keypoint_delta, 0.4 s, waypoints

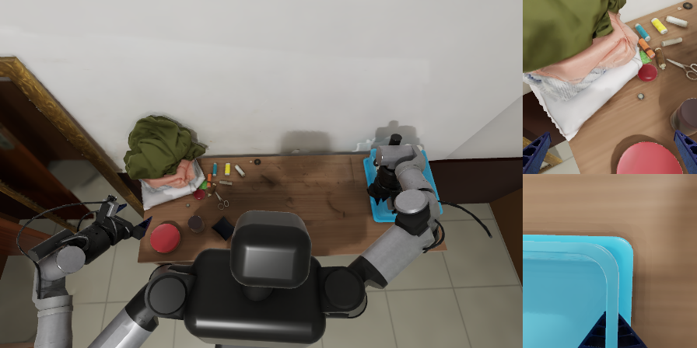R 480 1094 387, 11 94 -32, -99 9 -6, 6. L -411 932 298, 35 59 73, 91 -1 -42, 103. Camera 1136, 1 90 43, 100 -1 0

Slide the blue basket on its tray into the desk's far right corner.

R505500500497500498509500498
